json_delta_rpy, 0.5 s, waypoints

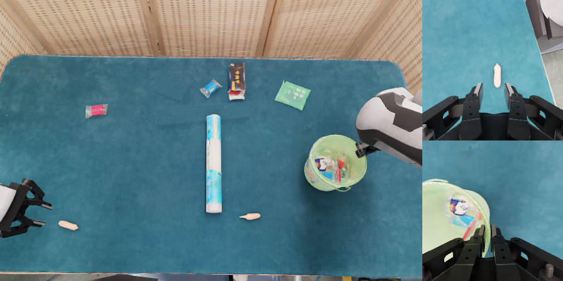R 475 -372 132, -2 8 -100, 39 -92 -8, 7. L 217 430 119, -5 -28 -96, -99 15 0, 32. Camera 169 8 872, 36 3 -93, 12 -99 1

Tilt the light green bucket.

{"right": {"position": {"x": -2.5, "y": -0.2, "z": -10.9}, "rotation": {"roll": 0.8, "pitch": 0.6, "yaw": -0.5}, "grip": 0.00}, "left": {"position": {"x": -0.1, "y": -0.1, "z": 0.1}, "rotation": {"roll": -0.1, "pitch": -0.1, "yaw": -0.1}}}
